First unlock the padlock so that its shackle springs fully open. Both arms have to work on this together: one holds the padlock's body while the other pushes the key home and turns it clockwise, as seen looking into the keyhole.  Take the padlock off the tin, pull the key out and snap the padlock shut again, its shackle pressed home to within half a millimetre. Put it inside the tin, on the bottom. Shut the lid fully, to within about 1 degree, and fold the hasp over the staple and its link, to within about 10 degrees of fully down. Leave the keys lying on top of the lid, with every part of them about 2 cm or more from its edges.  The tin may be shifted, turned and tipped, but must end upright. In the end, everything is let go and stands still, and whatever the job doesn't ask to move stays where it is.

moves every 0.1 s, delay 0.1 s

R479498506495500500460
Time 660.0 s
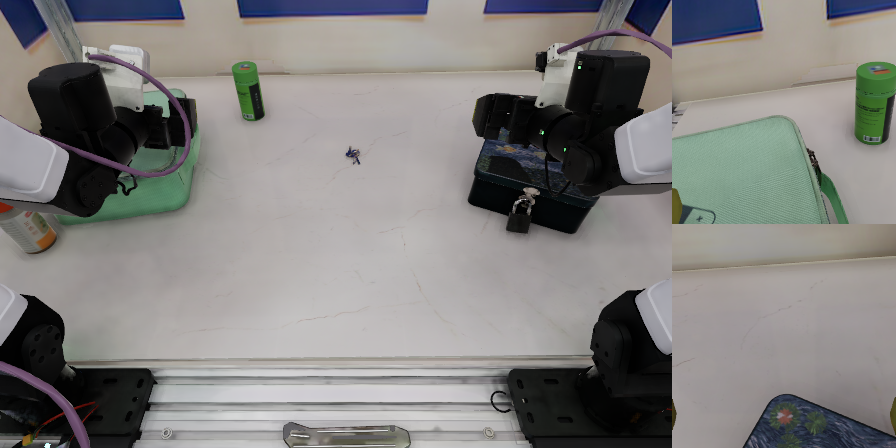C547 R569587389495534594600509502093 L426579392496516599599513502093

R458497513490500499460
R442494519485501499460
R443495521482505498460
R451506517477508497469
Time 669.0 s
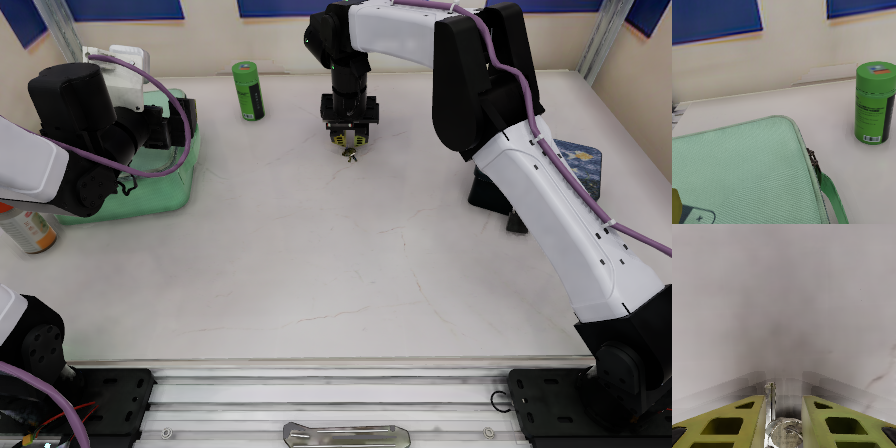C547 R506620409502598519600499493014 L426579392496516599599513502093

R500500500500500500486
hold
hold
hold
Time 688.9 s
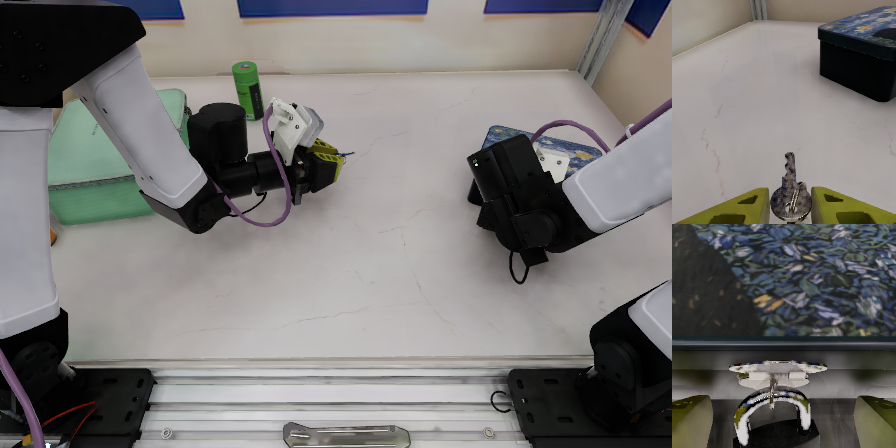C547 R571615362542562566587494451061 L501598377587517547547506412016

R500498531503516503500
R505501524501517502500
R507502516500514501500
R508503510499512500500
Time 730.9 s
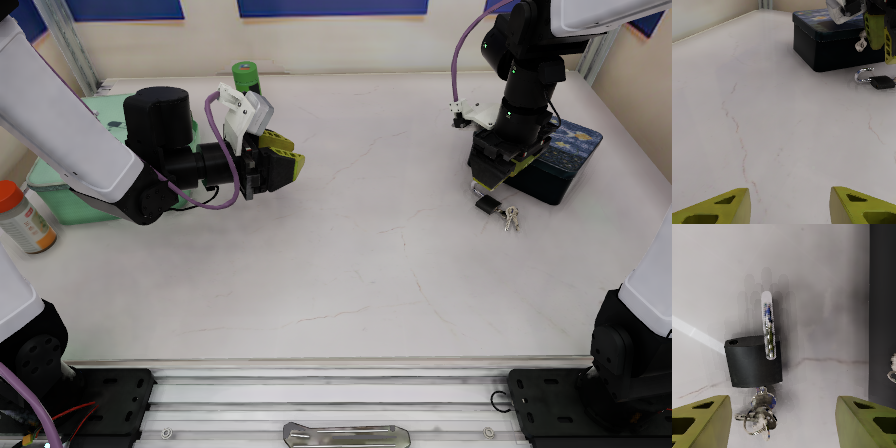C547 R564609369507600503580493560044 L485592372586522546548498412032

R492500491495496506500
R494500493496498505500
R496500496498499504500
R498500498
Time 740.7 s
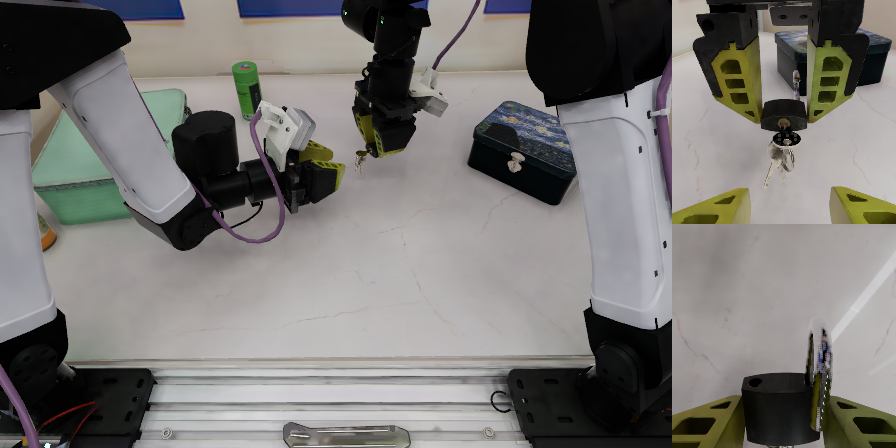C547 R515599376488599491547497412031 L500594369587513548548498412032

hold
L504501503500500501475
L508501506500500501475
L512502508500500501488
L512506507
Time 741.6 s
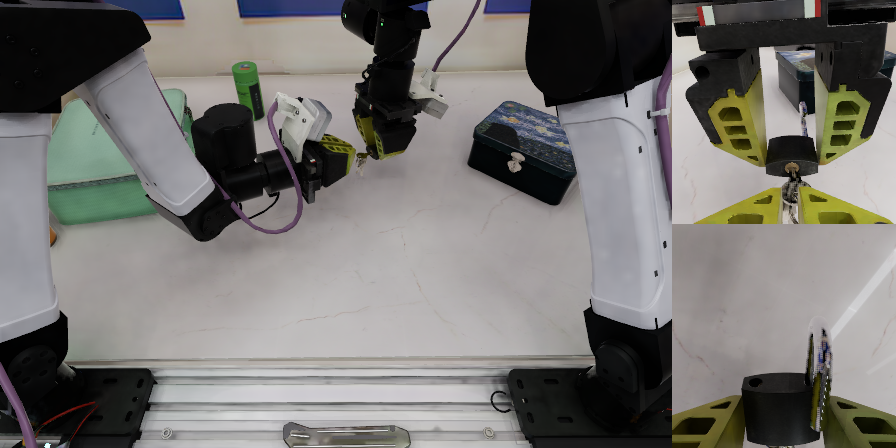C547 R515600375488599490547496412031 L507592374587509548548501412004

R492497496499499503490 L506510502497500503500
R490496495498499504490 L505510501497500503500
R492496497499499504490 L503510501497500503500
R492496497499499504490 L503511500496500503500
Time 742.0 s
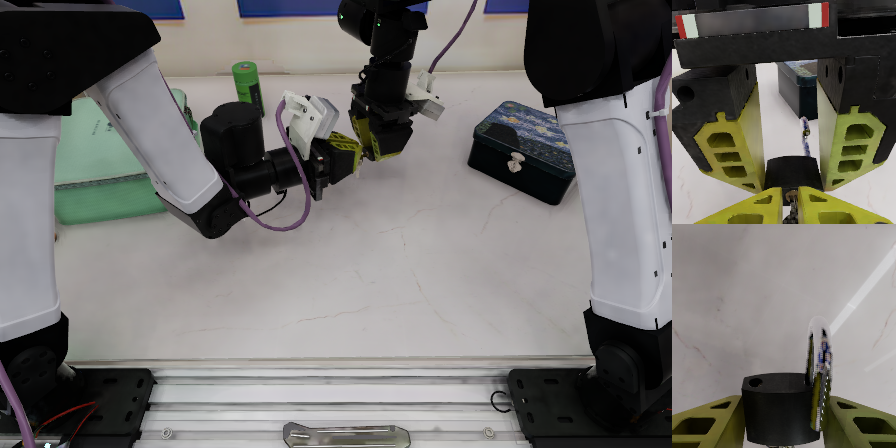C547 R513600374487598489548496412031 L509591375588508548548501412004

R491496496499499505490 L502511500496500503500
R490495495498499505490 L502511499496500504500
R491495496499499504490 L502512499496500504500
R492495498499499504490 L501513499496500504500
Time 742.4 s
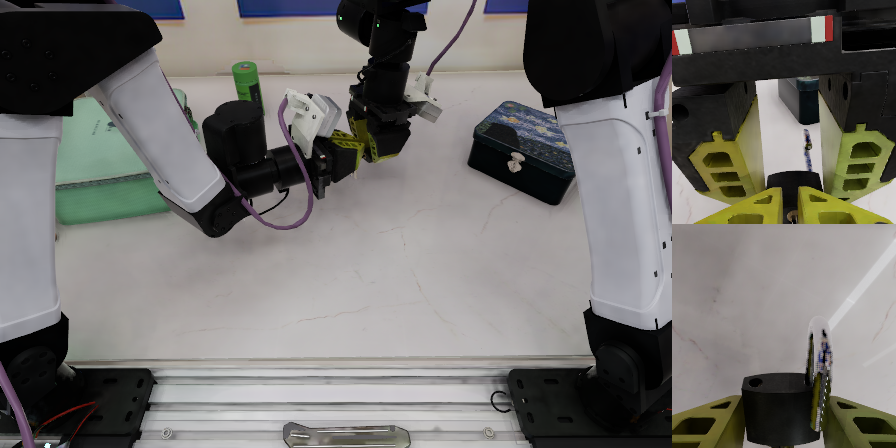C547 R512600373485598487548496413031 L509591375588508547548502412004

R494495499500499503490 L500513499496500504500
R494495499500500503490 L500513499496500504500
R495495500500500503490 L500514499496500504500
R495495500500499503490 L500513499496500504500
R495495499500499503490 L499513499496500504500
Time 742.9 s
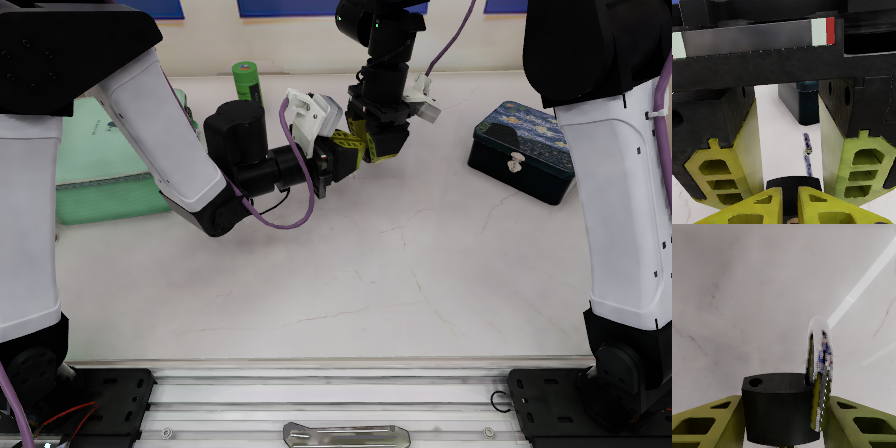C547 R512600373485598487548496413031 L510591375588508547547501412004

R495495499500500503490 L499512499496500503500
R495495500500500503490 L499512499496500503500
R495495500500500503490 L499511498496500503500
R495496500 L499510498497500503500
R497497500 L499507499498500502500
R498499500500500501490 L500503499499500501500
R499500501 L500501499500500501508
R500501501 L500500500500500500508
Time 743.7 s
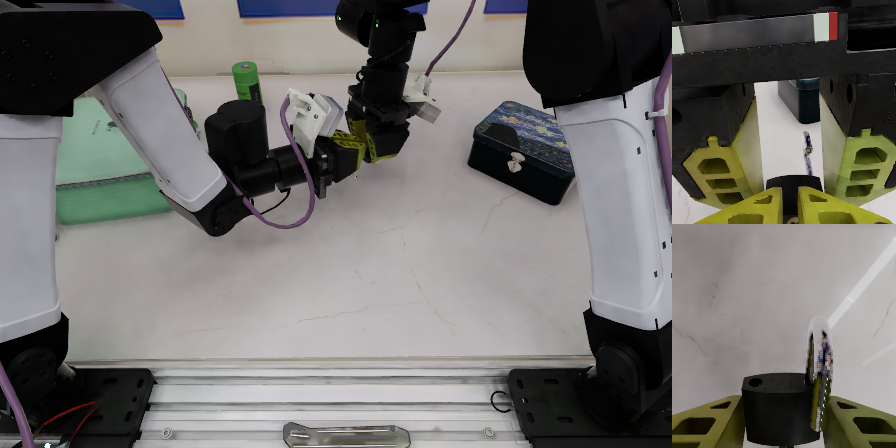C547 R512600373485598487548496413031 L510591375587508548548501412007

L500501499500500501527
L500501500500500501523
L500500500500500500516
R496500497 L500494501
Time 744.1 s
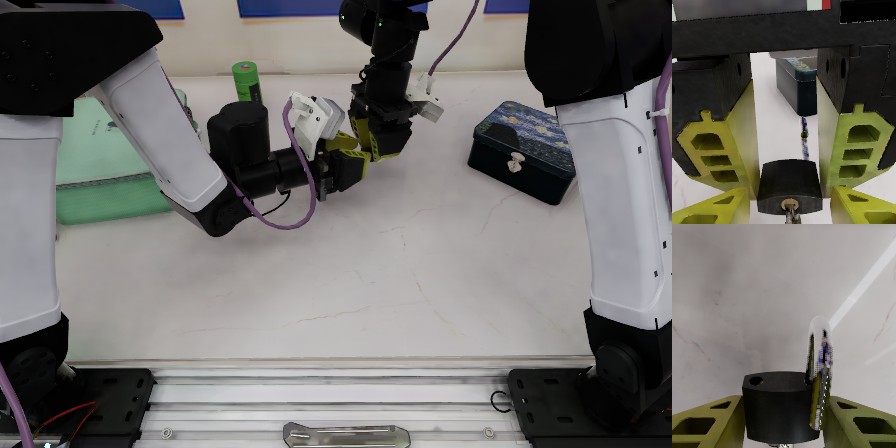C547 R512600374484598487547496412031 L510594375587513547548499412034

R498501499 L500489501504500497500
L500486501505501497500
L501486501505501497500
L501486501505501497500
L500486501505500497500
R502501501501499498490 L498486500505500497500
R504500503502499497490 L495486498505500497500
R506500504503500496490 L493486497505500497500
R508500506503500496490 L491486495504500497500
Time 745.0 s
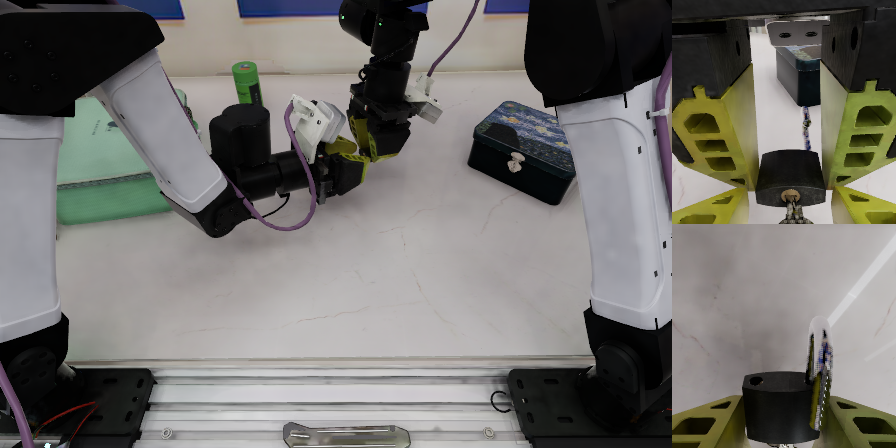C547 R511600373483598487548496412031 L509595374587513548548499412034

R511500509504501495490 L492488495503500498500
R514499511504502494490 L492491495502500499500
R516499512504502495490 L493490496
R516499512504502495490 L493491497501500499500
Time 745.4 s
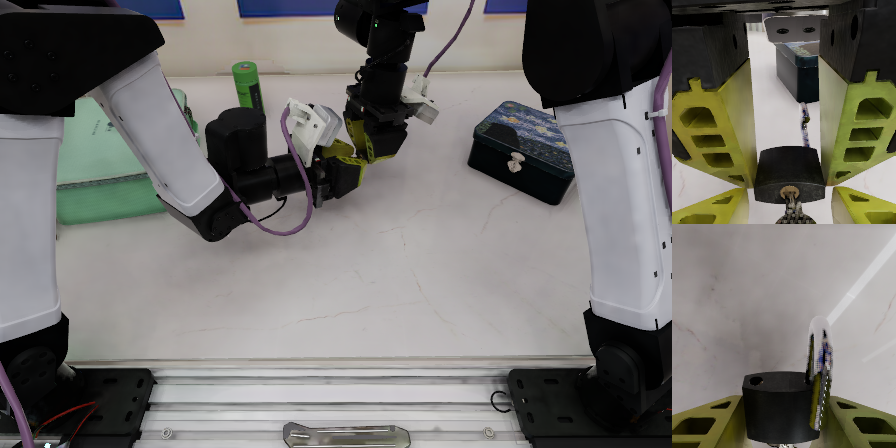C547 R511599373483598487549496413031 L508596373587514548548499412034

R516500512504502495490 L492493497501500500500
R516500512504502495490 L493492497
R516500512504502495490 L493492497
R516500512504502495490 L494491497
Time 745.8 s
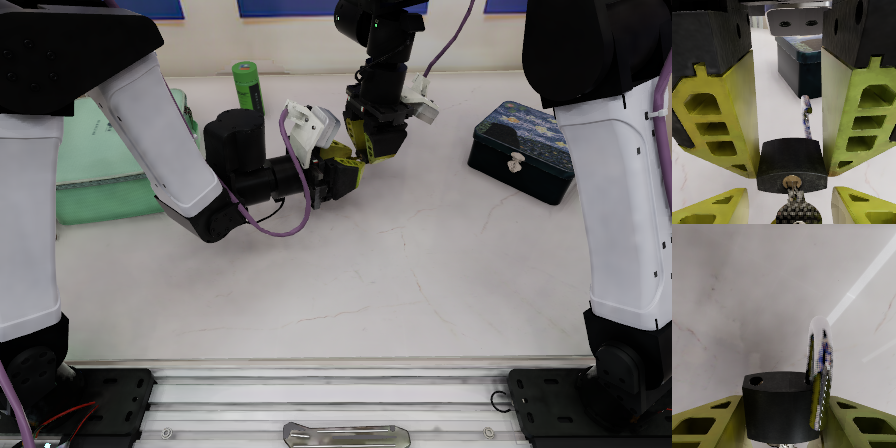C547 R511599373483598487549496413031 L507597373587515548549499413034

R515499511504502495490 L495491497
R513499510503502496490 L495491497
R511499508503502497490 L495491497
R507499506502501498490 L496493497
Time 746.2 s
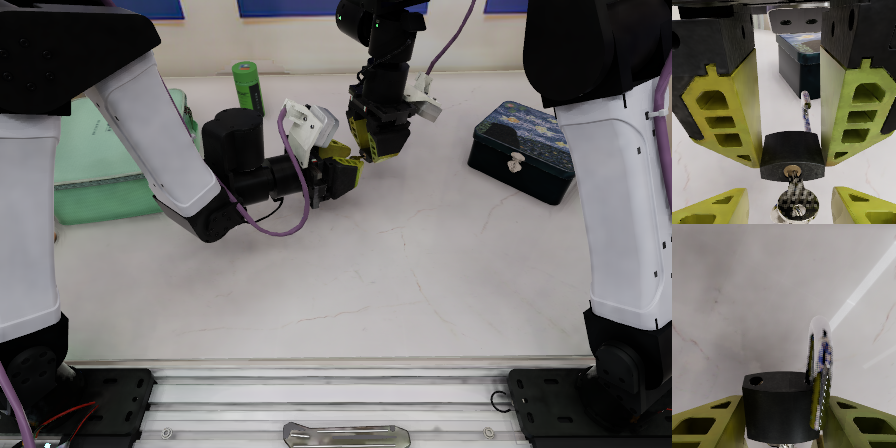C547 R513600374487598489548496412031 L507595373586514549549500413034

R503499503 L498497497
L500502498
R499498500 L500502498
R498499499 L500502499
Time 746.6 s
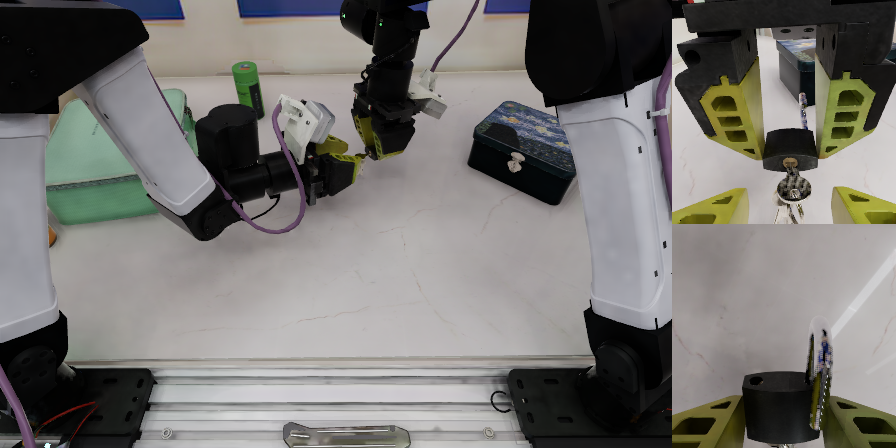C547 R514600375488599490547497412031 L506594373587513548548500412034

R499499499 L500502500
R499499499
hold
hold
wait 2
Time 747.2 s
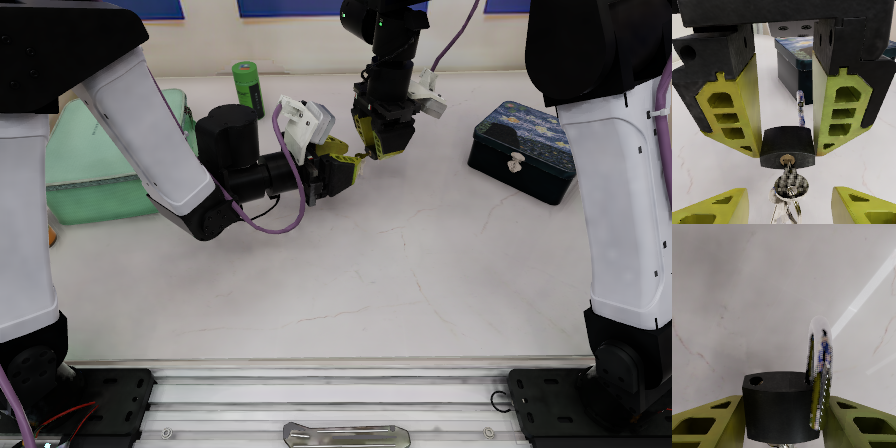C547 R514600375488599490547497412031 L506594373587513548548500412034

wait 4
L503501502500497499500
L505502503500495499500
L506503504500494499500
L508504505500494499500
L509504506500495498500
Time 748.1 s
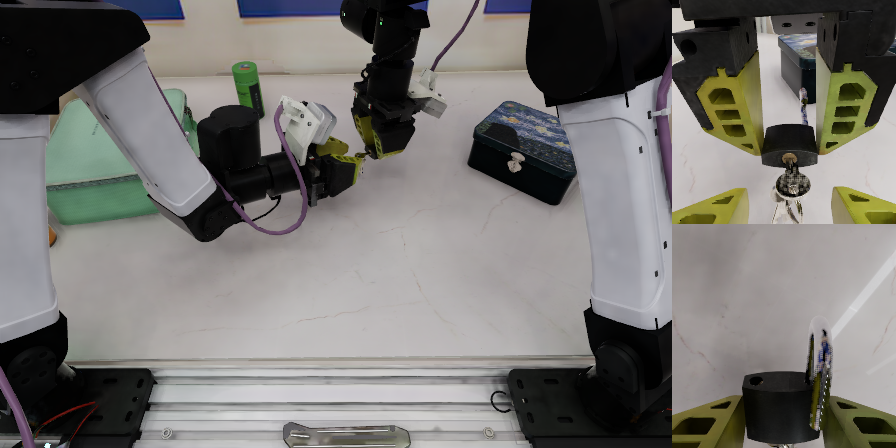C547 R514599375488599490547497412031 L507594373586514550550500414034

L510505509500495498500
L508505509500495498500
L506504507500496498500
L505503505500497498500
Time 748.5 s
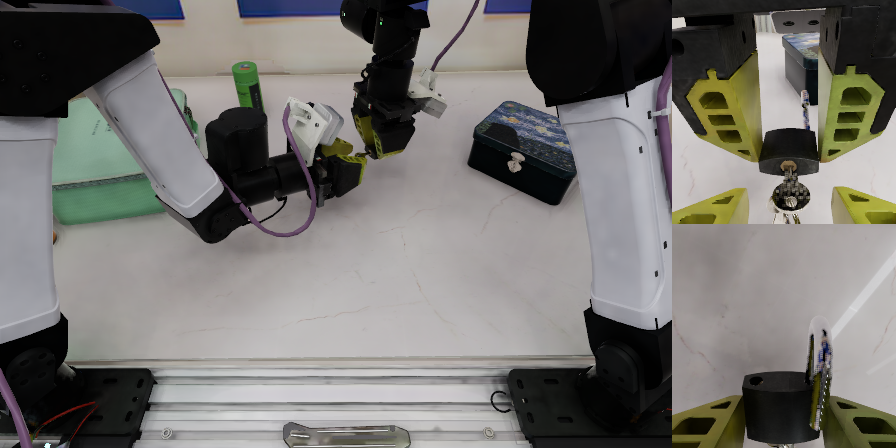C547 R514599375488599490547497412031 L508595374584514552552501415034

L505502505500497498500
L505502504500498498500
L505503504500498498500
L504502503
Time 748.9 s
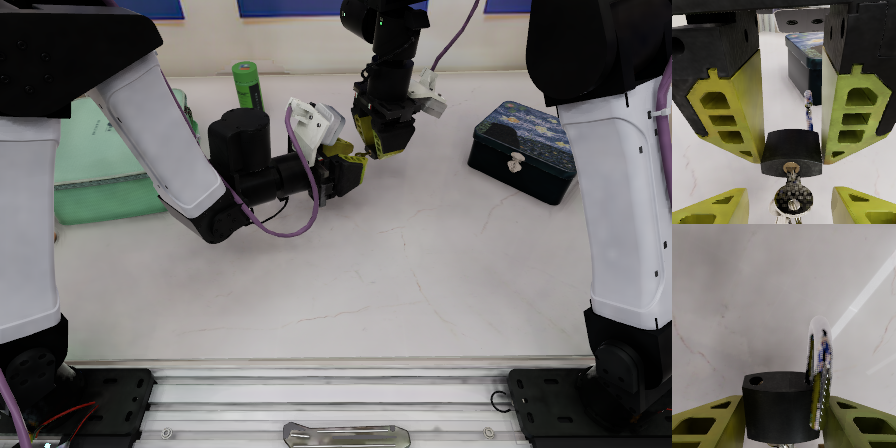C547 R514599375488599490547497412031 L509596374584514553553501415034

L502499502
L501496502
L500496501
L500498500
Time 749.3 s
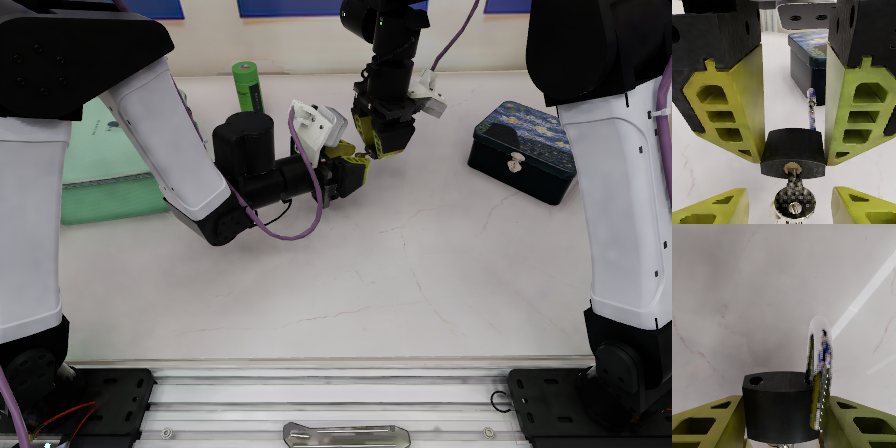C547 R514599375488599490547497412031 L509596375583512554554500416034

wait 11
L501501499
L501501498499502500500
L501501498
L501501498
L501501498
L501501498
L501501498
L501501498
hold
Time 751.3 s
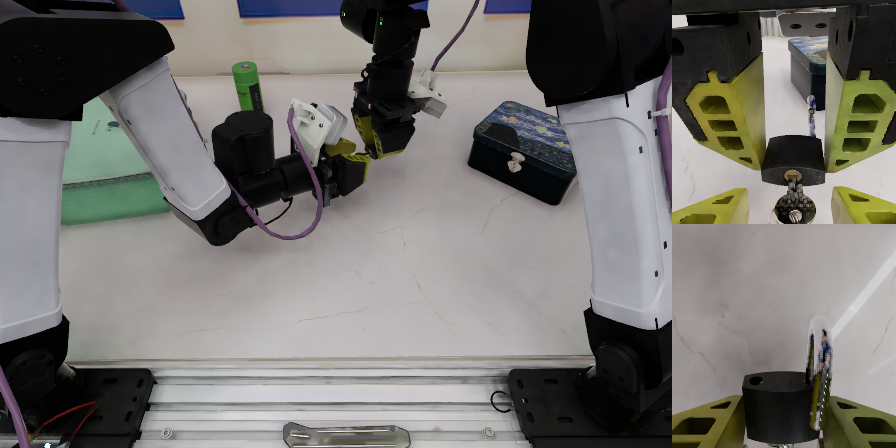C547 R514599375488599490547497412031 L509595375584512554554500416034

hold
L500501500500500500466
L500501500500500500466
L500502500500500501485
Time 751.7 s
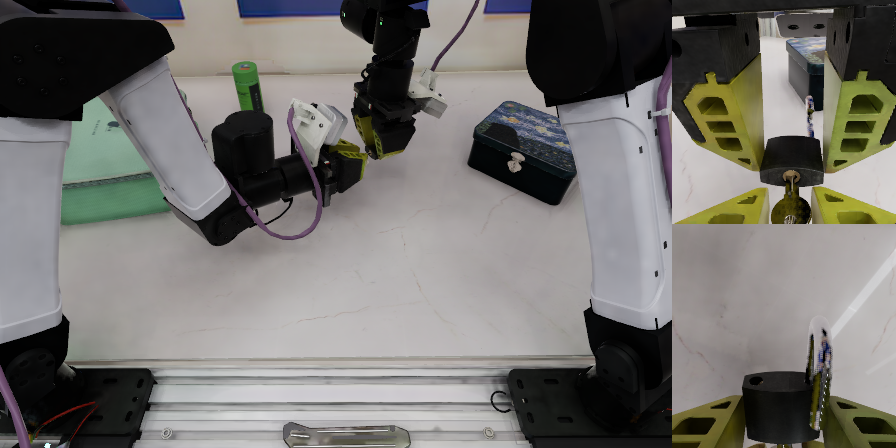C547 R514599375488599490547497412031 L509595375584512553554500416016

L500502500500500501485
L500501500500500501485
hold
hold
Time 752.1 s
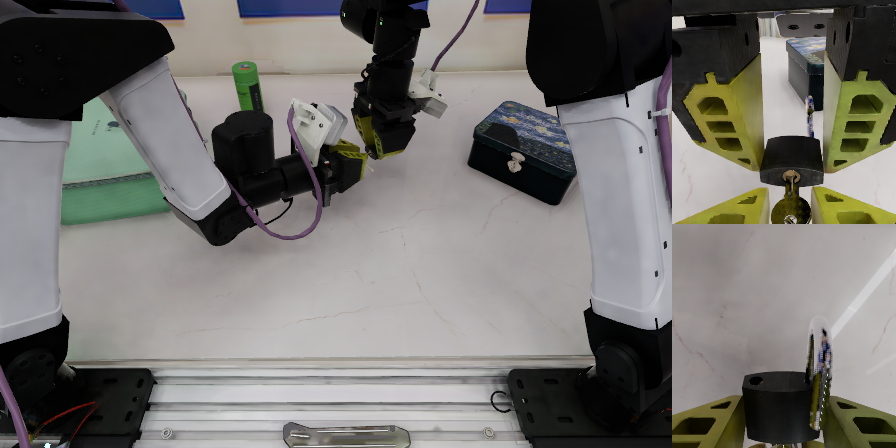C547 R514599375488599490547497412031 L509595375584512553554500416016

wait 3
L500501500499501500490
hold
L499501500498503500490
L500500500498504499490
R496499498499500501490 L504500499498504499490
R492499497499499503490 L506499500499504499490
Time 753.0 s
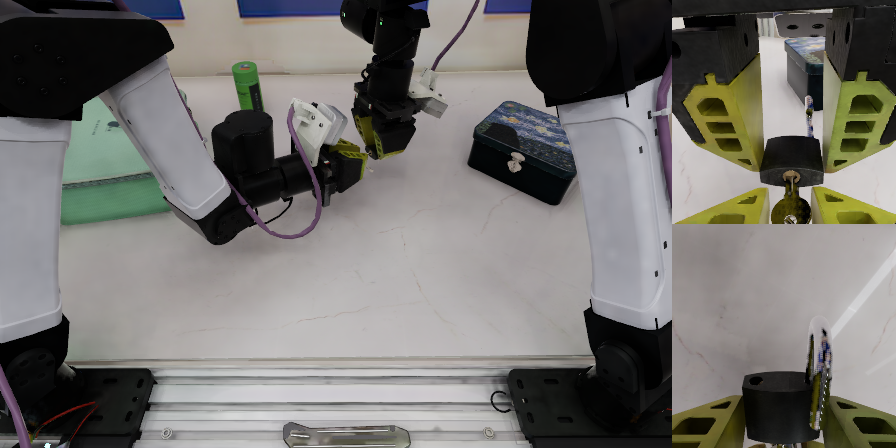C547 R515599375488599490547497412031 L510595375585512552552500415016

R492499497499499503490 L506499500499503499490
R490498496498499504490 L507499500499503499490
R487498494497499505490 L507498501499503499490
R485497492497499506490 L508498502500503498490
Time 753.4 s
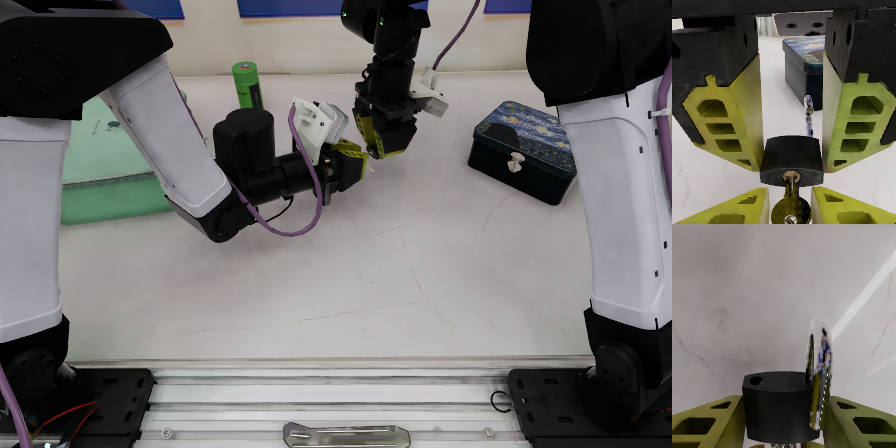C547 R515599375489599490547497412031 L510595375585512551552499414016

R482497491496498507490 L508498502500503498490
R479496489496498509490 L509497502500502498490
R477496488495498509490 L508497501
R477496487495498509490 L507497501
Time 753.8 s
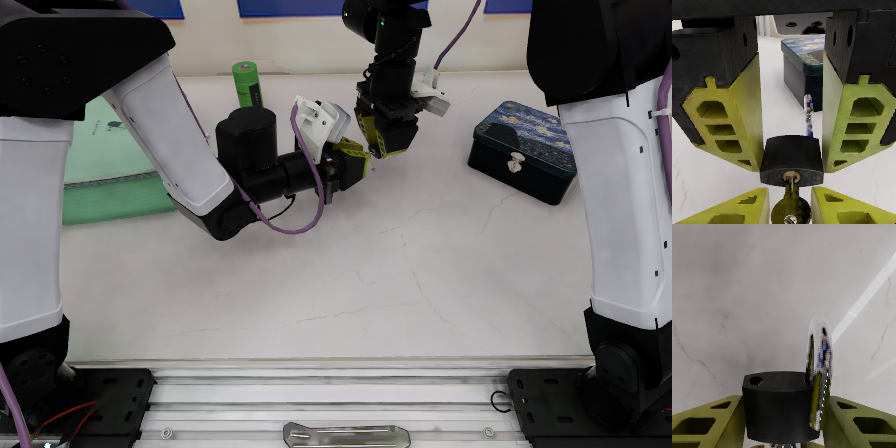C547 R516599376490599491547497412031 L511595376585512551551499414016

R477496487495498509490 L507497501
R477496488495498509490 L507497501
R477496488495498509490 L507497501
R477496487495498509490 L507497501
R477496488495498509490 L507497501
R477496488495498509490 L507497501
R477496488495498509490 L507497501
R477496488495498509490 L507497501
R477496488495498509490 L507497501
R476496487495498510490 L507496501500502499490
R475496486495497510490 L507496501501503500490
R475496486495497510490 L507496501501503501490
R475496486495497510490 L507495501502504501490
R475496486495497510490 L507495500502503501490
R474496486495497510490 L506496500501503501490
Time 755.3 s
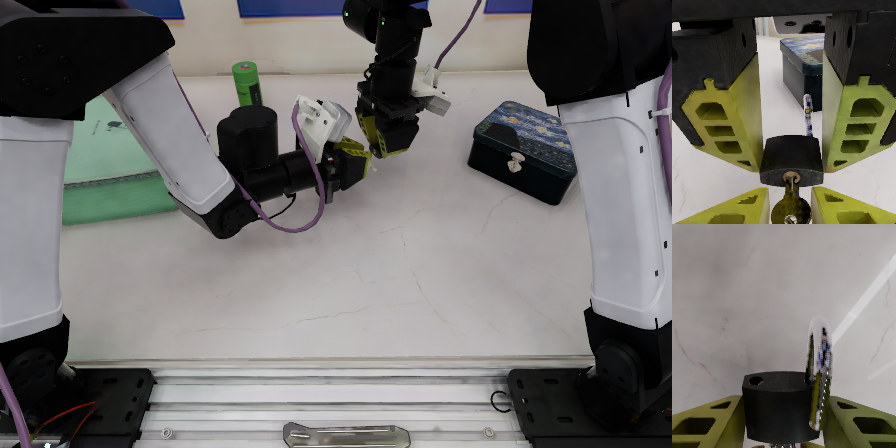C547 R516600376490599491547497412031 L511595376586513550550500414016

R474496485495497510490 L506495500
R474496485495497511490 L506496500
R474496485494497511490 L506496500
R473495486495497511490 L505495500
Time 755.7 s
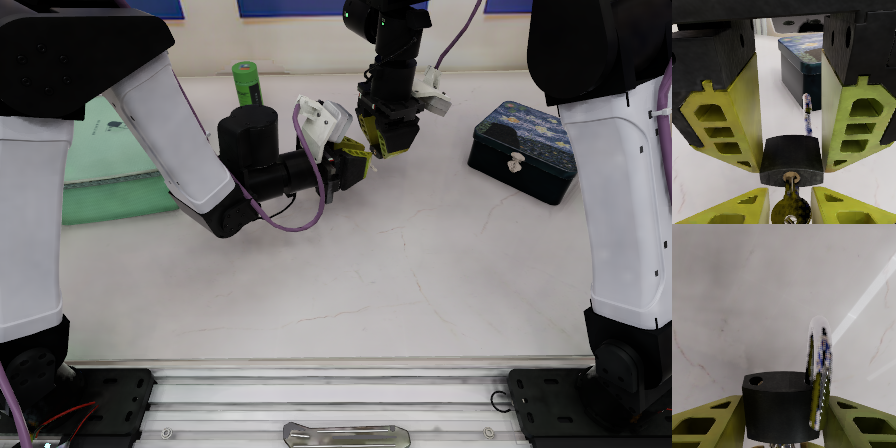C547 R517600376491599491547496412031 L511595376586513549550500413016

R473494486495497511490 L505494501
R473494486495497511490 L505494501
R473494486495497511490 L505495501
R473494486495497511490 L505495501
R473495486495497511490 L505494501
R473494486495497511490 L505494501
R477495489496498509490 L504495501502502501490
R482496492497498507490 L503496501504501502490
R484497493497499507490 L502496501506501504490
R485497494497499506490 L502495501507502505490
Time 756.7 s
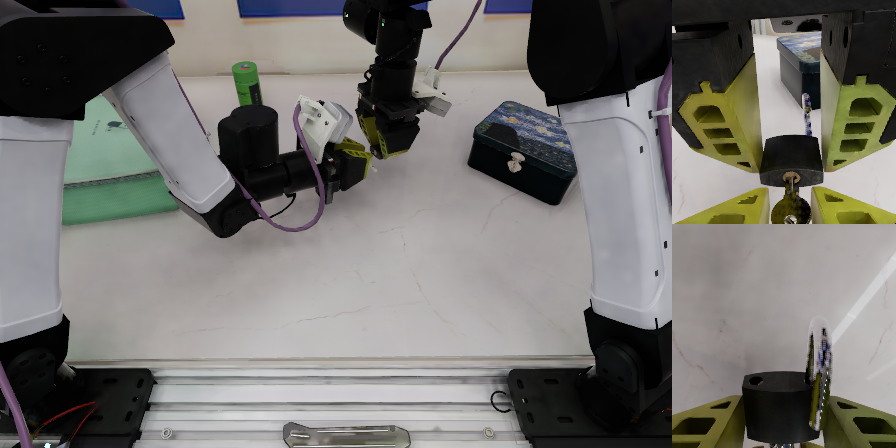C547 R517600376491599491547496412031 L512595376586513549549504413016

R482496492497498507490 L503495501506502504490
R479496490496498509490 L503494501504501503490
R477495489496498509490 L503493500503501501490
R477495489496498509490 L503493500
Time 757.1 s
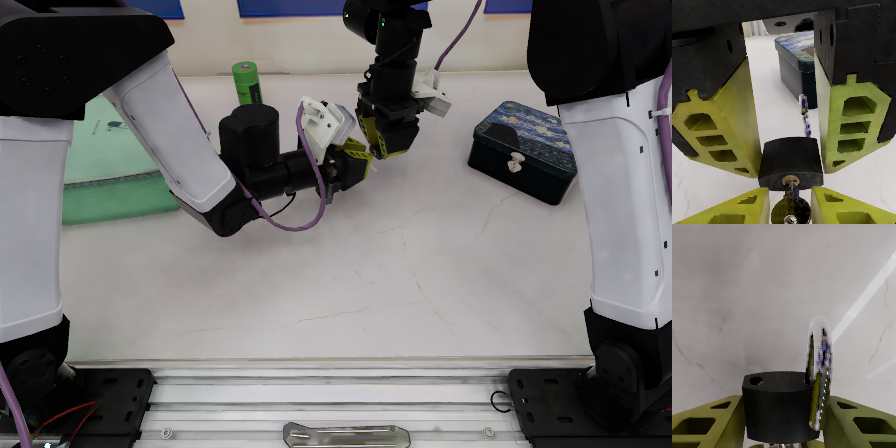C547 R516600375490599490547496412031 L512595376586513549548507413016

R475495488496497510490 L504493500
R473494486495497510490 L504492500
R472494485495497511490 L505492500
R472494486495497511490 L505492500
R472494486495497511490 L505492500
R472494486495497511490 L505492500
R472494486495497511490 L505492500
R472494486495497511490 L504492500
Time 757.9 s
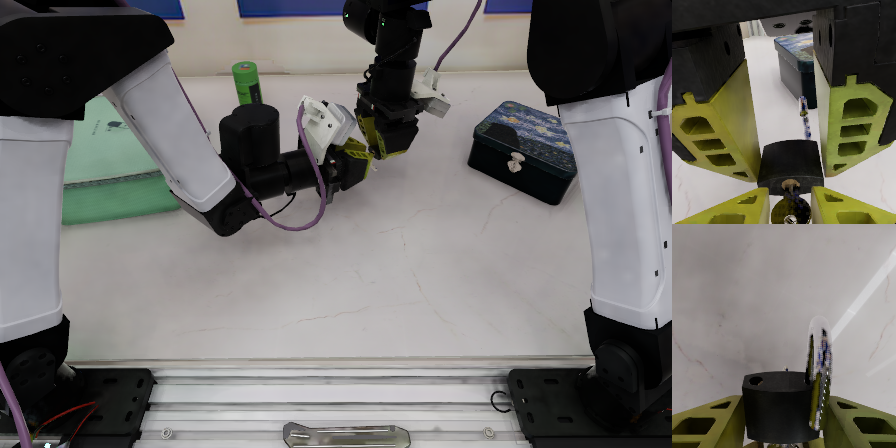C547 R516600375489599490547496412031 L512595376586514549548508413016

R472494486495497511490 L504492500
R473494486495497511490 L504492500
R474494487495497510490 L504492500
R474494487495497510490 L504492500
R474494487495497510490 L504492500
R479495490496498508490 L503493500
R484497492497498507490 L503495500
R484497493497498506490 L502495500
R487497494498499505490 L502496500
R490498495498499504490 L502497500
R492499497499499503490 L501498500
R494499498 L501498500501500500490
R496500499499499501490 L501499500
R499500500500500500490 L500500500
R499500500500500501517
R499500500500500501517
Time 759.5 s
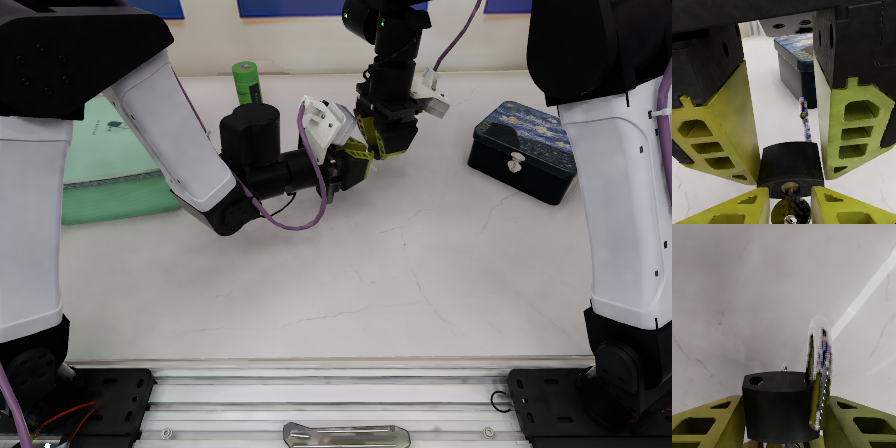C547 R515600375489599490547496412032 L512595376586514549548508413016

R498501500500499501516
R503501503 L501496500
R507502506 L501495501
R508502506 L500495501
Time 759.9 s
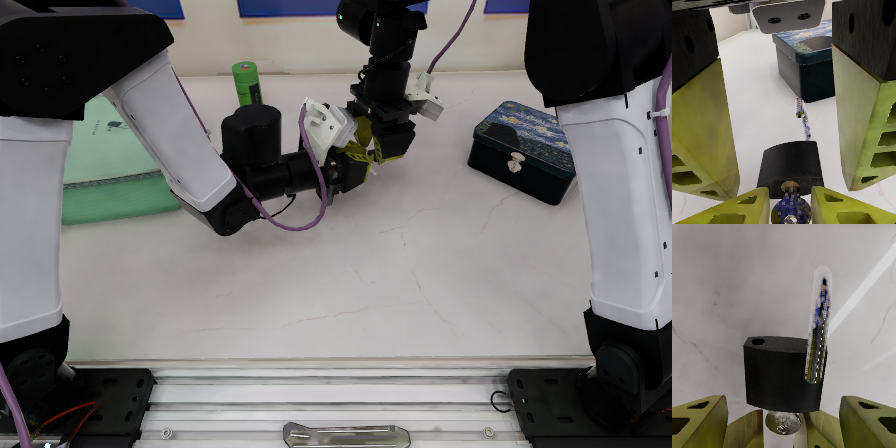C547 R513599374487598489549497413047 L512597375586516548547507412016

R507502505 L500495501
R506501505 L500494502
R505501504 L500494501
R505501503 L500494501
R504501503 L500496501
R503501502 L500498501
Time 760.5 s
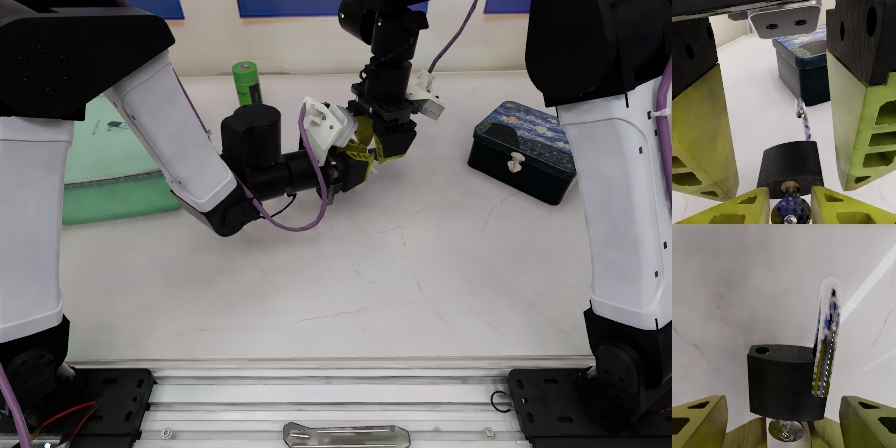C547 R513599374486598489549497413047 L512596375586514548548508412016

R503501501
R502501501
hold
hold
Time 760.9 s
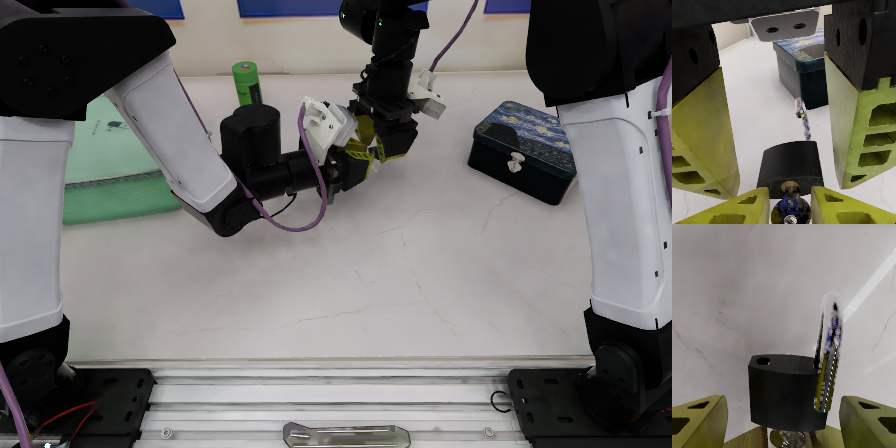C547 R514600375487599490548497413047 L512595375587513548548509412016

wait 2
R502492500
R503484501
R510478503499500499496 L495499499
R518474503 L491498497
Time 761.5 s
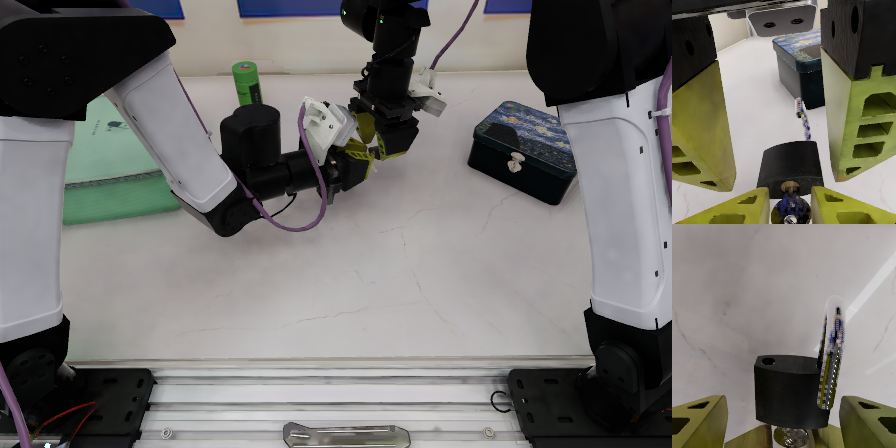C547 R514597377486599492548499412046 L512595375587513548548509412016

R528479500498500497489 L484497494496500499490
R535483497498499495492 L479495490493501497490
R541486495503497490500 L475489491485501492490
R544489494508495484500 L476479492478501485490
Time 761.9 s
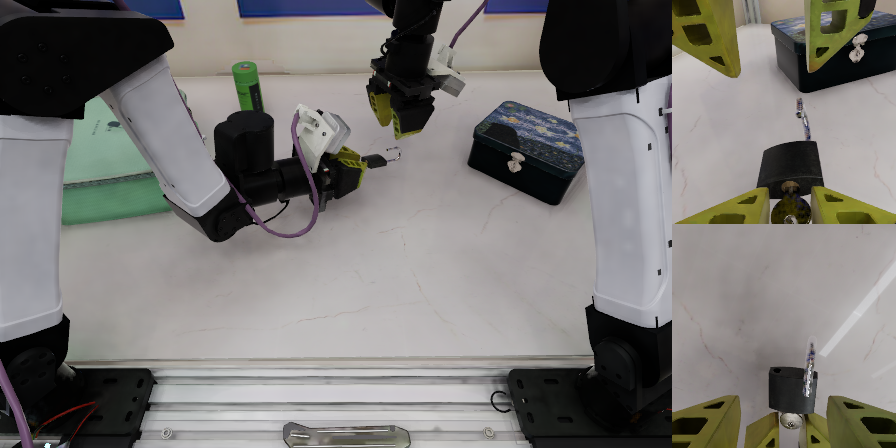C547 R523591379489599495547501412036 L507599374586518548548503412016

R545495492511493480500 L481476492473501481490
R542499498514493479500 L483481491468502480490
R540502502517493479500 L484486490465503480490
R537504505519493479500 L484487490464503480490
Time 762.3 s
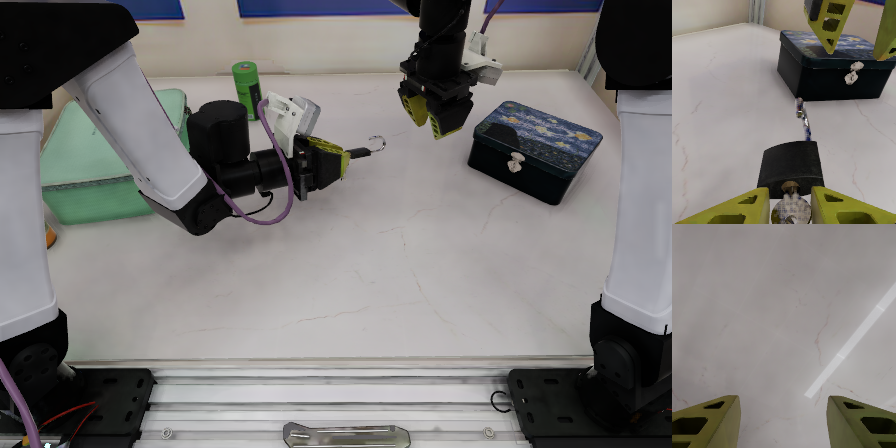C547 R538590374509600503552498415036 L502594374588515545547473416016

R535504507520493479500 L483487490463503480490
R534503509521492479500 L483487489462503480490
R531504510521492479500 L482487489462503480490
R529504509521492478500 L482486490462503480490
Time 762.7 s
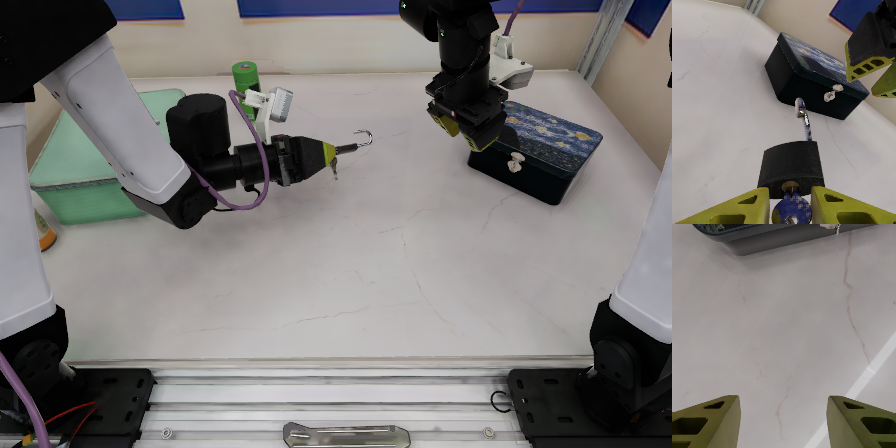C547 R551593372528594518557499418036 L496593374590513540540440431016

R526505510522492478500 L481485490463503480490
R524506511523492479500 L481483490464503480490
R521506512523492479500 L480481490464503479490
R518506514524492479500 L480479491465503479490
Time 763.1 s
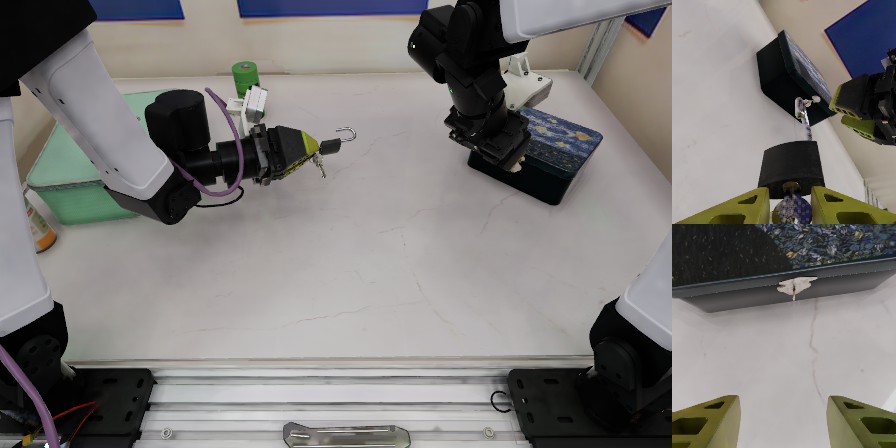C547 R562599369545582534563497422036 L490592374592512537528413458016

R514506516524492479500 L481479491466503479490
R511507516525492479500 L483479491466504479490
R508506518525492479500 L488482490475504484490
R505506518526493480500 L491485491484503490490
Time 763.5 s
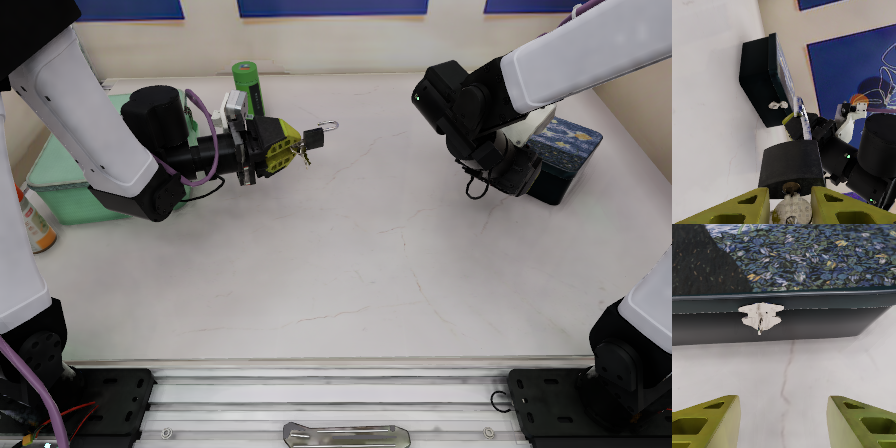C547 R568606368558565550569494428036 L485588375594506534511401488016

R500499519521495486500 L495490491491503495490
R496496517515497491500 L496492491495502497490
R493492515511499496500 L497492493497502498490
R494495510507500497500 L497492493
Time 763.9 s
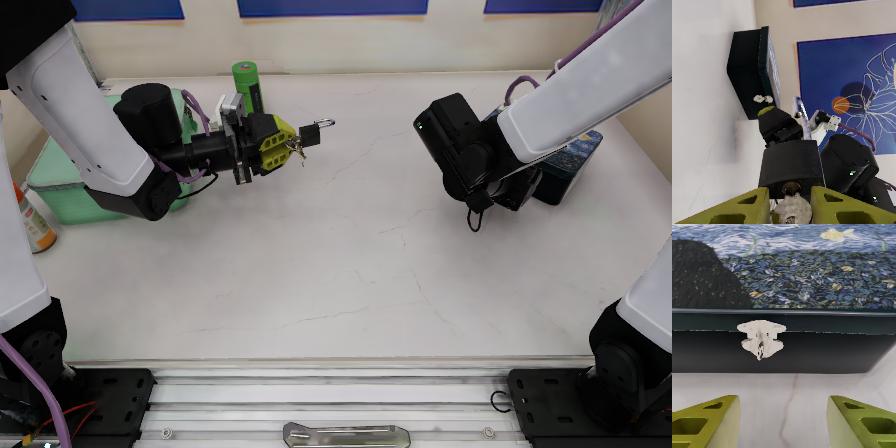C547 R570605372561550561572498430036 L485588374595505532507400494016

R495500505504500497500 L497492494
R495502503502499497500 L496492495
R496502502 L497493496
R498501501 L498496497
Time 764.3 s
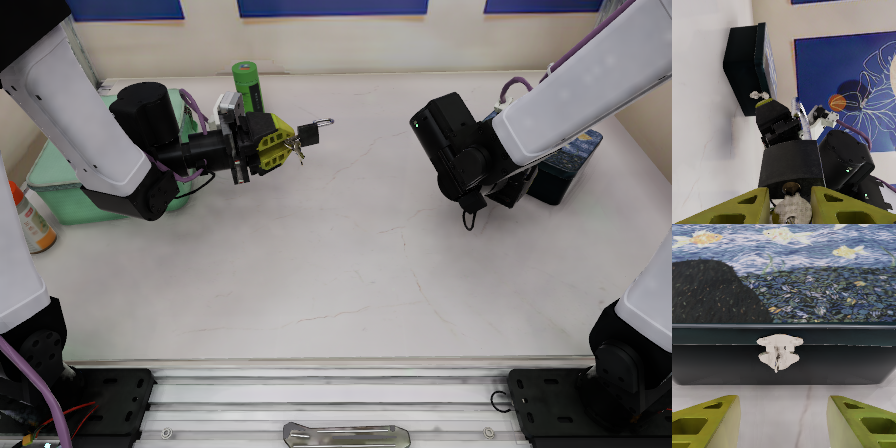C547 R569605373562547563572498431036 L484586373595504531506400494016

hold
L500502499
L500502500
hold
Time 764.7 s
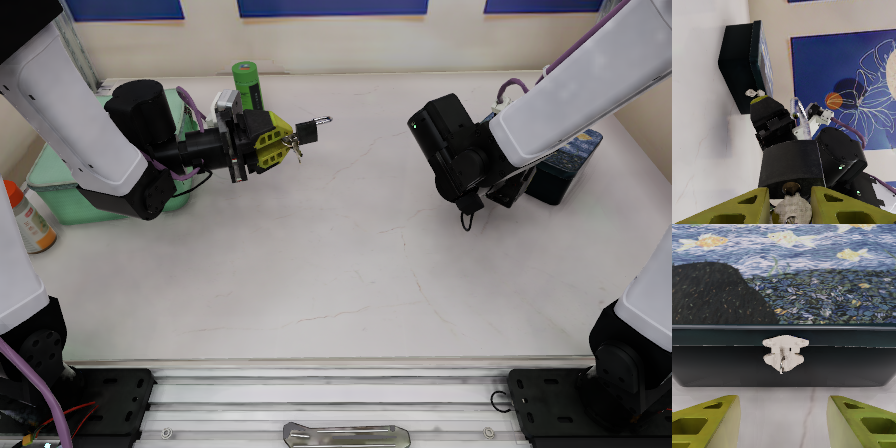C547 R568605374562546563572498431036 L484586372595504531506400495016

L500502500
hold
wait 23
R503503503503500498500
R505507506505500495500
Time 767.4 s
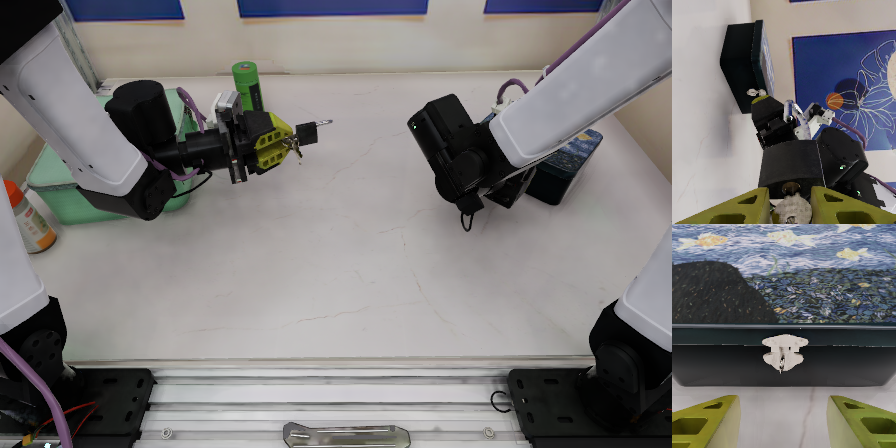C547 R569606373562546563572497431036 L484586372595504531506400495016

R504505507506500496500
R505498512511501494500
R505491516515501494500
R506491516516502493500
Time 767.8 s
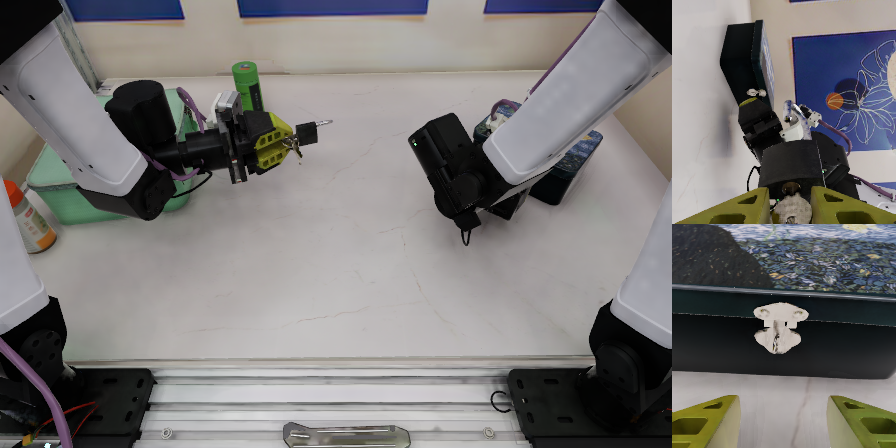C547 R570611373563542565574493433036 L484586372595504531506400495016

R507489515515502494500
R507485517516502495500
R509484516516503496500
R509485514515503496500
